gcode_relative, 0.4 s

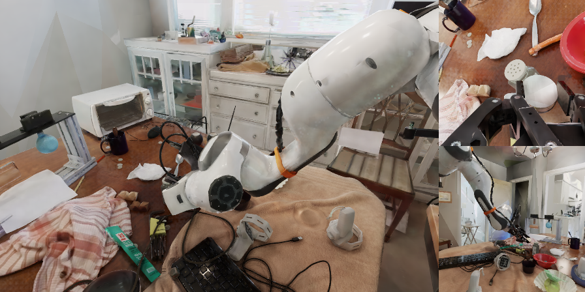R 801 102 139, 73 -42 -54, -68 -52 -52, 42. Camera 386 533 625, 45 -73 -51, -85 -52 -1

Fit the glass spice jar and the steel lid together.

G91 G1 X17.5 Y-11.0 Z-1.5 A0.1 B0.0 C-0.1 S1.8
